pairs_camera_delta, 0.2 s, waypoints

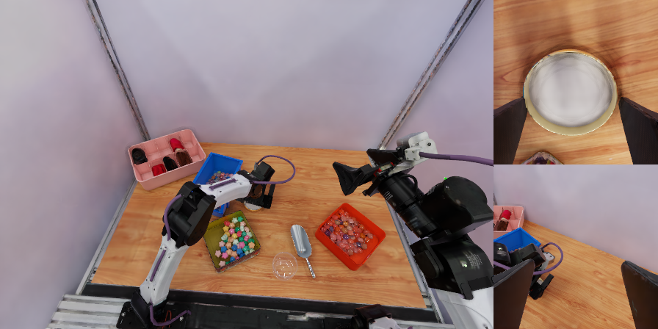R 249 -13 529, -39 -75 53, 92 -34 19, 91. L 32 158 965, 10 24 97, 96 22 -15, 91. Camera 849, 2 -66 -75

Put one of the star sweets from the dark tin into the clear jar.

R: position x=+0 y=+0 z=+0 | L: position x=+0 y=-3 z=+9 rotation rx=+0.1 ry=+0.9 rz=-0.3 grip=+1
